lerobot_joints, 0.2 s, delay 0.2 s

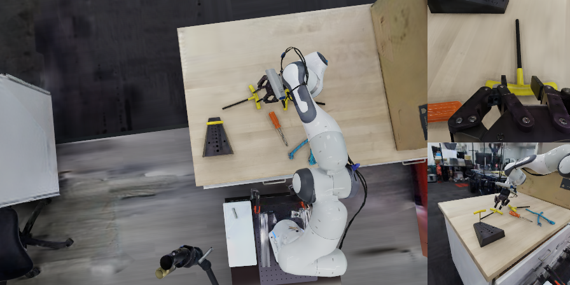R joints -9 55 6 -64 35 98 58, 706 97 44, -20 65 -73, 96 27 -3, 45. Camera 416 339 1271, 7 -1 -100, -9 -100 0
{"j1.pos": -8.6, "j2.pos": 54.9, "j3.pos": 5.6, "j4.pos": -63.8, "j5.pos": 34.7, "j6.pos": 97.8, "j7.pos": 57.6, "grip.pos": 50}

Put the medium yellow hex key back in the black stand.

{"j1.pos": -8.8, "j2.pos": 55.2, "j3.pos": 6.3, "j4.pos": -64.0, "j5.pos": 36.8, "j6.pos": 99.1, "j7.pos": 57.0, "grip.pos": 50}
